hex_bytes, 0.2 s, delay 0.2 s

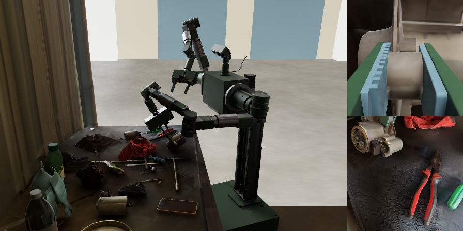R 34 541 1929, -32 64 -70, -91 0 42, 86. L -33 727 1678, 43 89 16, 83 -46 32, 17. Camera 818, 0 34 94, 100 0 0

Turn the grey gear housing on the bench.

8008008008008008000077A67F87FC80D8CC697FFF
